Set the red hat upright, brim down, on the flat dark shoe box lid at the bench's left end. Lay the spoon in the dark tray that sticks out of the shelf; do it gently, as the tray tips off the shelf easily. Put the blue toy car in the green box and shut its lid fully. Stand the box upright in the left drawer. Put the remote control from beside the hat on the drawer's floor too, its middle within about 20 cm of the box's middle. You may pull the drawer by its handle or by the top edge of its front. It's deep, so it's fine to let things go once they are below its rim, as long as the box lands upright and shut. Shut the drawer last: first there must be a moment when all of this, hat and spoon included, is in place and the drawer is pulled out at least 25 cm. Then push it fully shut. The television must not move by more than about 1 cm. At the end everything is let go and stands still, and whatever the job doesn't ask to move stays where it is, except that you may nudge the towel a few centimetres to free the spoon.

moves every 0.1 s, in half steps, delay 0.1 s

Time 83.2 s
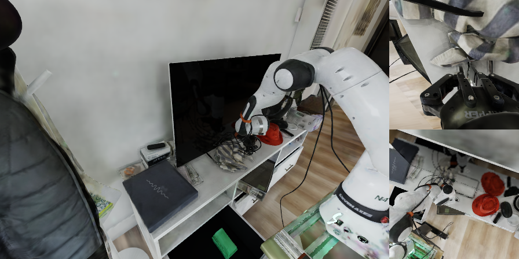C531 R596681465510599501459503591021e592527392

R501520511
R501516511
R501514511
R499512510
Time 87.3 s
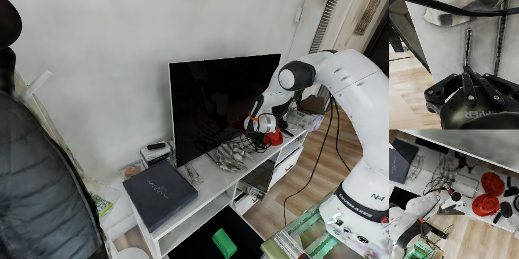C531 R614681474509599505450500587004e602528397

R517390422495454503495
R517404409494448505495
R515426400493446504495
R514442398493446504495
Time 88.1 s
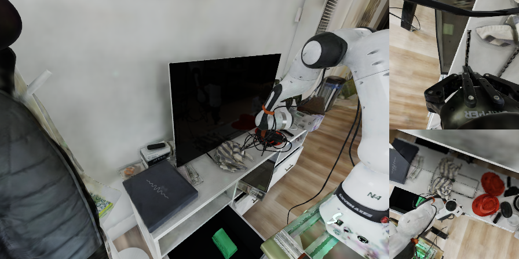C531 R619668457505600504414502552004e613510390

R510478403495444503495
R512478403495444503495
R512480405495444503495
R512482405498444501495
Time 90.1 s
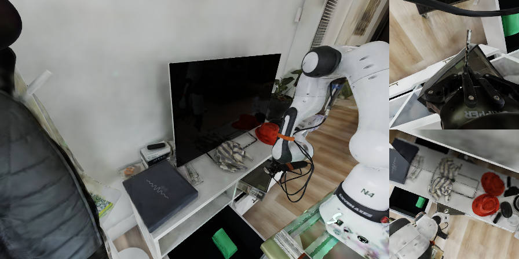C531 R621691420499600501403499477004e623522401

R497510489
R497510489
R498506491
R498500493
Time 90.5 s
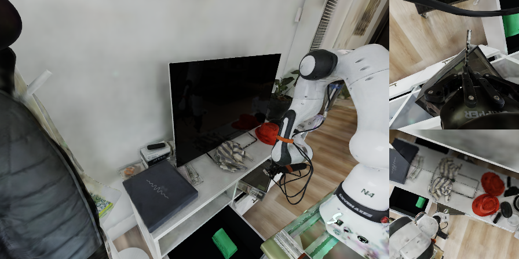C531 R621693419499600501403499476004e623525402

R500494494
R500490494
R500488494
R500488494
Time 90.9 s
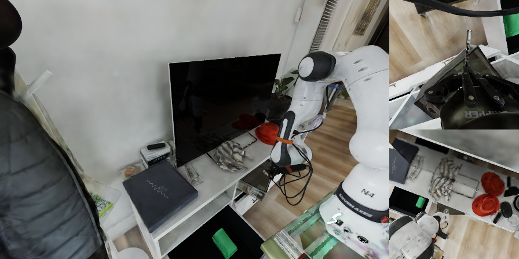C531 R620694419499600501403499476004e623526403

R502488494
R504488495
R506488493
R506488495
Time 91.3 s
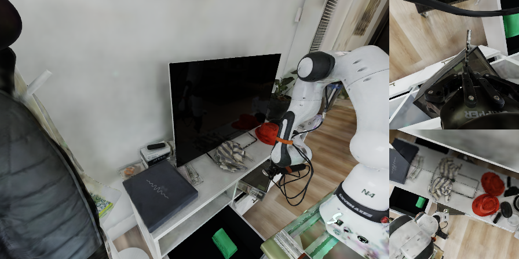C531 R620694419499600501403499475004e622526403

R504490495
R501492498
R501494498
hold
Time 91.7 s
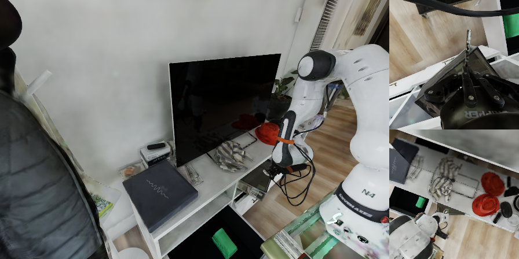C531 R621693419500600501403500475004e621525402

hold
hold
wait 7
R486524511505498506495
R475546520508498509495
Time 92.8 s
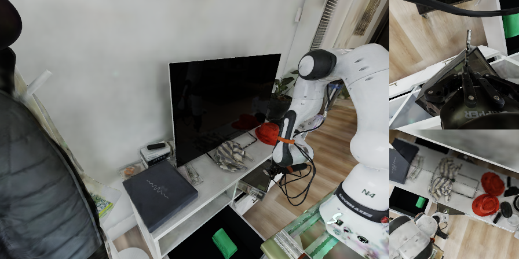C531 R620693419499600501403500475004e621525402

R462554537512500514495
R452560548518502518495
R447554557521502521495
R448544562521502521495
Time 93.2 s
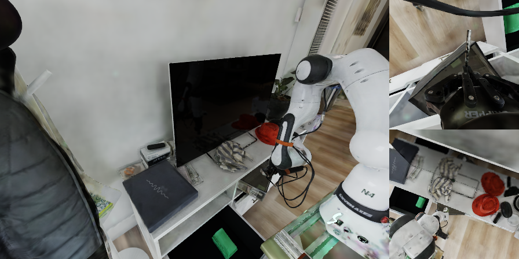C531 R616697422495600506404497474004e622530405

R448540562521502521495
R450536562519502520495
R458544550516504517495
R468554538511504514495
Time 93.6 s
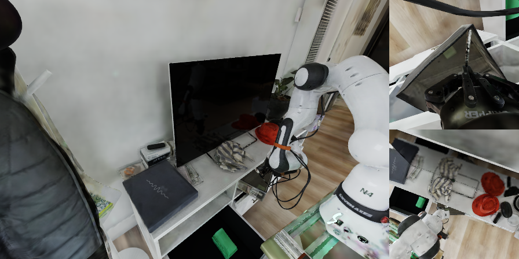C531 R610700430487598515404491473004e625538408

R477564527506504508495
R484568520505502506495
R485568516503502505495
R485568514
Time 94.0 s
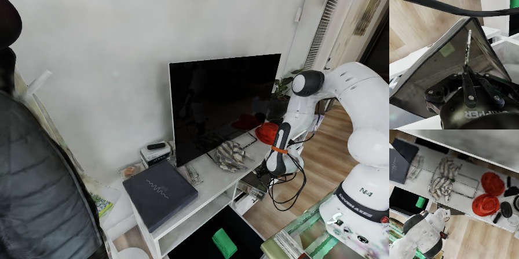C531 R608707433485597516404489473004e626545410

R486568512
R486568512503502503495
R486570512
R486570512502502501495
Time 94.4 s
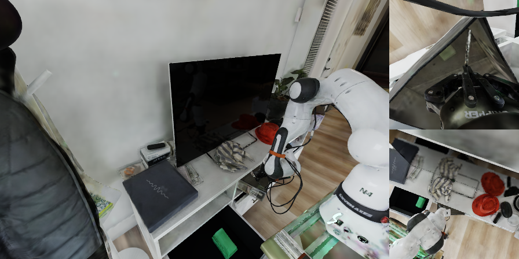C531 R607714433484597516404489473004e626552411

R486554511
R487552509e501554502
R491548508e504548501
R493546508
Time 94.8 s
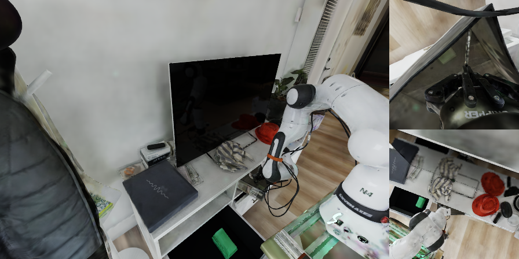C531 R606721434484597516404489473004e626559411

R494540507
R496538505
R496536505
R496536505
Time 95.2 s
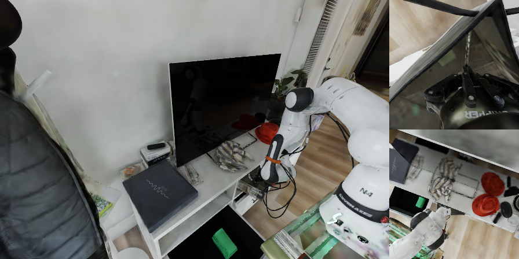C531 R606724434484597517404489474004e626563411

R494536505499500498495
R495534503
R495528503
R495524503
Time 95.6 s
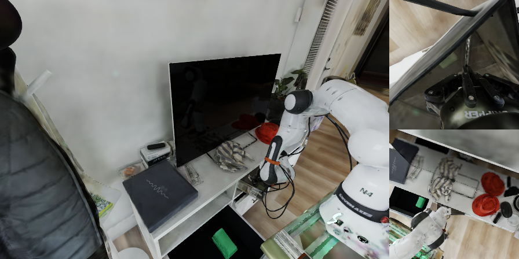C531 R606727435485597516404489474004e626565411

R496520501
R496518501
R496516501
R496516499
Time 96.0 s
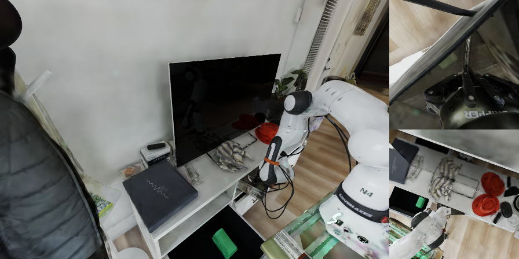C531 R606728435485598516404489474004e625566411

R496514499
R496510499
R498506499
hold
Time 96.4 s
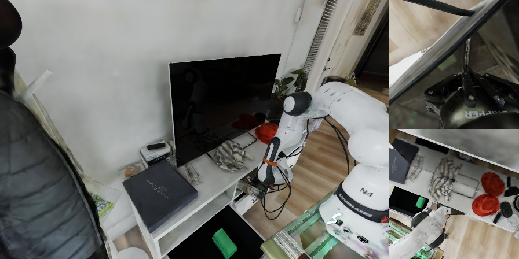C531 R605730435485598516404490474004e625567411

hold
R501496502
R502496501
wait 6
R502496501500500500515
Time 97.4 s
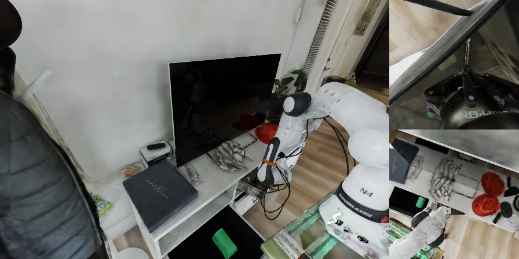C531 R605730435485598516404490474004e625568411

R502496501500500500515
R502496501500500500515
R502496501500500500506
hold
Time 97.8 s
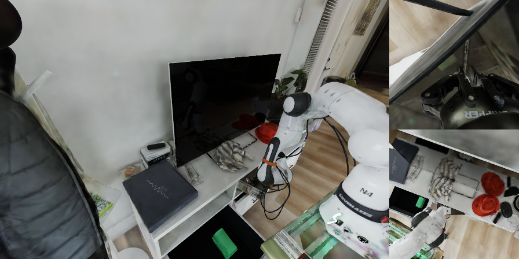C531 R605730435485598516404490474020e625568411

hold
hold
hold
R499498496
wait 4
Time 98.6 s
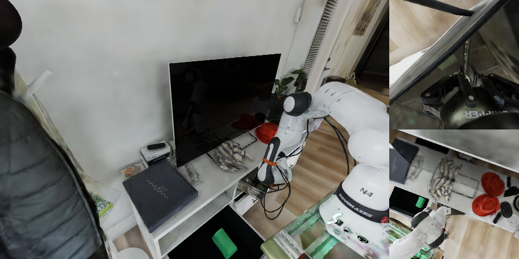C531 R605730435485598516404490474020e625567411

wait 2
R504476495
R507448492
R510422486
R515404484
R518396480
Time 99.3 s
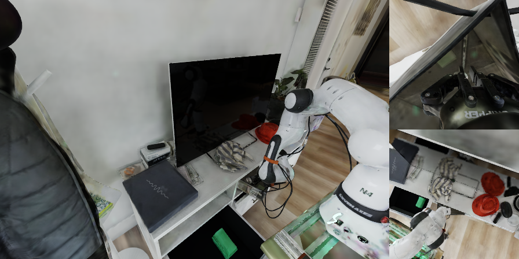C531 R606724434485597517404490474020e625562411

R519392479
R520392477498500499532
R519392479498500499532
R522392482499500498529
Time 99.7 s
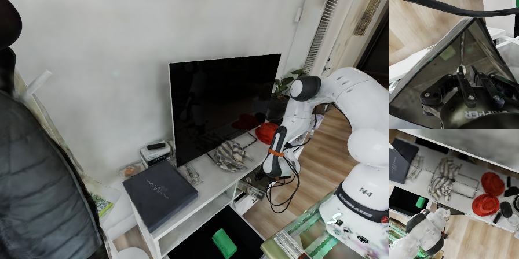C531 R608710432486598516404490474026e627548410

R524392482497500495521
R527394485498502493512
R529394486497502491500
R533396487495504490500
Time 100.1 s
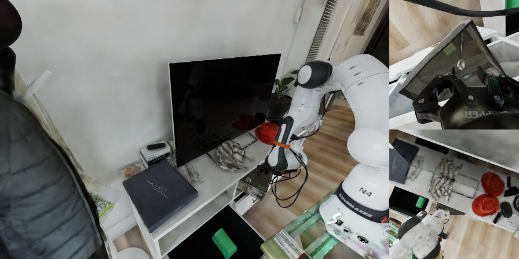C531 R611696430487598517404492474052e628534406

R533396489495504490500
R537398496495504488500
R541398502497504489500
R550406515500504492500
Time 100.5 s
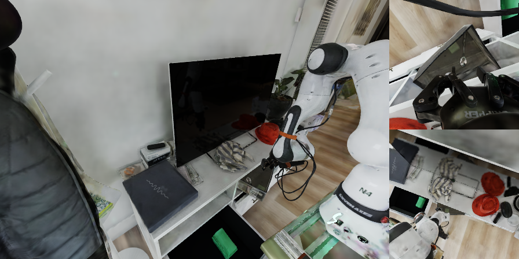C531 R616682429491598515403495475051e628519399

R555414525502502492500
R564430538506500495500
R571444548507496498500
R575462558508494500500
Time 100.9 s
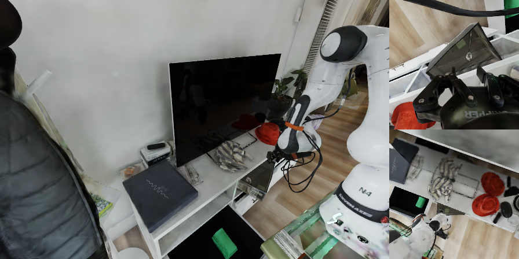C531 R623671433494598518403499476051e631508392

R579476563510494503500
R575486570510494503500
R570494579511492505500
R564498586511492505500
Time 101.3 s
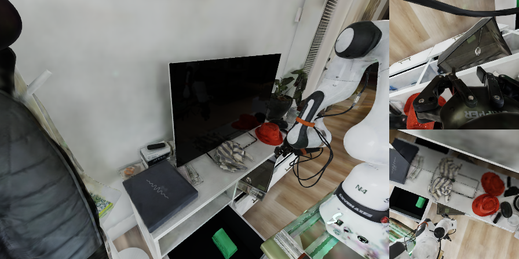C531 R635666439493597522404500474051e641505389

R563502588511492505500
R565508588510492507500
R565510590512492508500
R565512590512492508500
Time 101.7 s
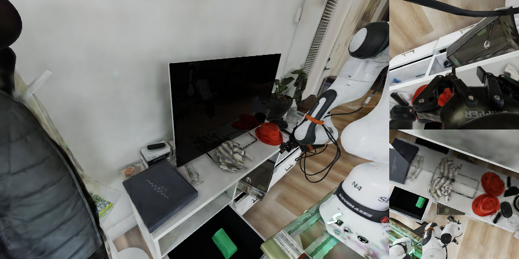C531 R646663448491596527405499470051e653506387

R567514591512492508500
R566514593512492508500
R566512595514494508500
R567512595514494508500
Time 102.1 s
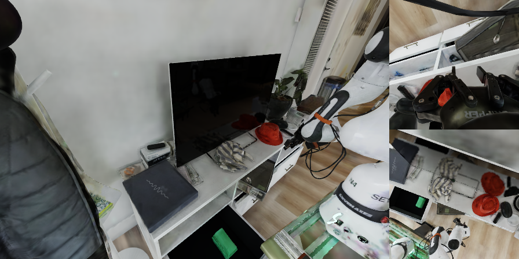C531 R656662458487594532406499466051e667510384

R567512595514494508500
R567512595514494508500
R569512596514494508500
R569510596516494509500
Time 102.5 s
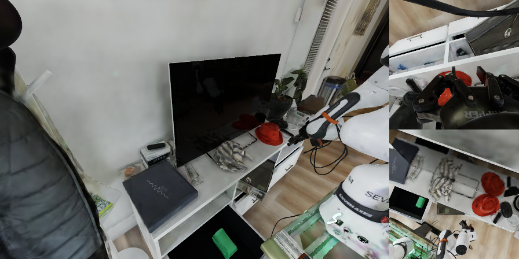C531 R667662467484592537407499463051e680516380

R569510596516494509500
R571510597516494509500
R573510597516494509500
R573510597516494509500
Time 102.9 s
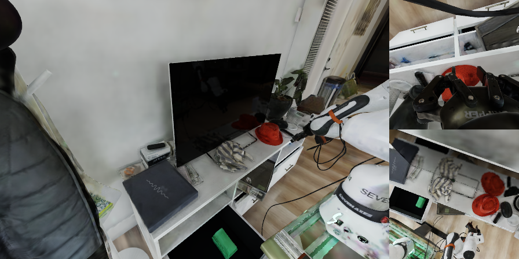C531 R677661477481589541409499459051e691525375

R575510598516496509500
R576510596516496511500
R576512596516496511500
R576512594517496511500
